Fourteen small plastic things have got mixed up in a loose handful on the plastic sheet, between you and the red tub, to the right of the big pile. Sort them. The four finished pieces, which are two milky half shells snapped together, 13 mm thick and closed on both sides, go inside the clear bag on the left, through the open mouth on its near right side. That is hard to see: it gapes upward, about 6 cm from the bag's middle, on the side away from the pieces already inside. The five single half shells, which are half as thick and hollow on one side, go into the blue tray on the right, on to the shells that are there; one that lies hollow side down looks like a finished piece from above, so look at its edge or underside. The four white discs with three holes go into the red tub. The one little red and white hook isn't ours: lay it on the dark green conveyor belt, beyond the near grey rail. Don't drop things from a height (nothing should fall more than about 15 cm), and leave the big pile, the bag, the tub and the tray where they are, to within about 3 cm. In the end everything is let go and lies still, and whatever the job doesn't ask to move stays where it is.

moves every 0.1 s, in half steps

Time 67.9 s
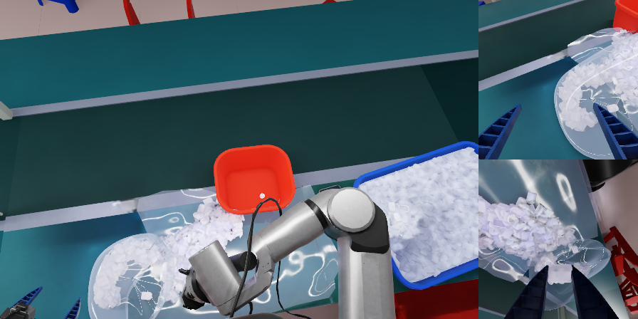C564 R466727269471596505465494406029e547650292 L383727263518557580597505475102e415705164

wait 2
R482512498498498504490e492514501
R434548492493490513490e474554500
R385594481490482521490e450600493
R367626465492476525490e436630478
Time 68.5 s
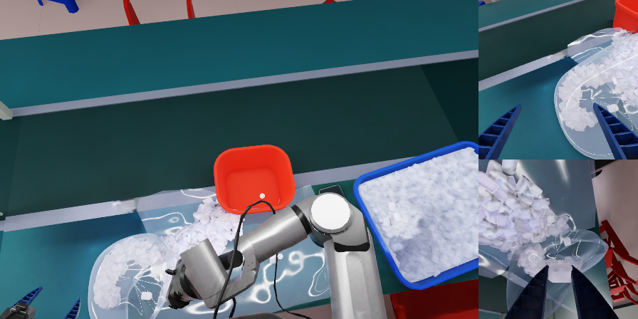C564 R449739268459591498477488403029e541661291 L383727263518557580597505475102e415705164

R374636450495472528490e439636462
R403620445500476522490e450616455
R442580456501486512490e467576465
R476534476497494506490e486532483
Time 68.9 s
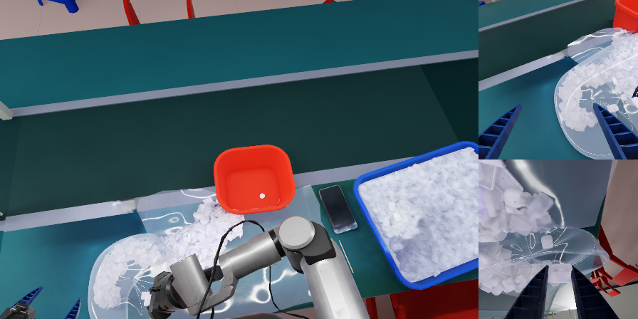C564 R432758259448585492493486401029e532681285 L383727263518557580597505475102e415705164

R494508495
hold
hold
hold
R496512502
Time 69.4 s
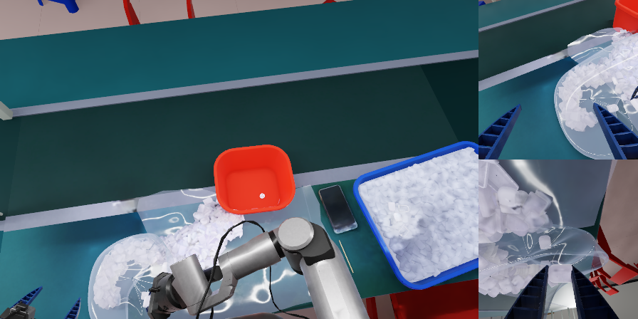C564 R431759259447585491494486401029e532682284 L383727263518557580597505475102e415705164

R490522499
R485526493
R485524493
R484526495
